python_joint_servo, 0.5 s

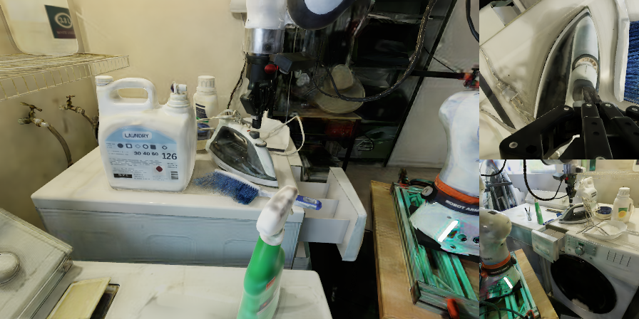R joints 35 0 -17 -116 0 118 29, 530 173 285, 0 0 -100, 20 98 0, 2. Camera 330 719 485, 36 -81 -47, -90 -43 4
arm.servo_j([0.614, -0.006, -0.302, -2.024, -0.001, 2.051, 0.500])
arm.gripper.move(0.002)

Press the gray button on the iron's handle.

arm.servo_j([0.610, -0.079, -0.290, -1.933, -0.023, 1.882, 0.510])
arm.gripper.move(0.069)
